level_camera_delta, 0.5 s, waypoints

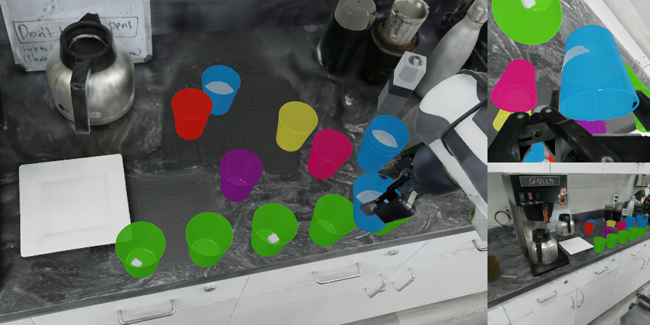R 321 678 401, -35 92 17, -51 -3 -86, 74. Camera 854, 13 83 54, 99 -15 0

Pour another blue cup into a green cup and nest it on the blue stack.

R512491481498498489461
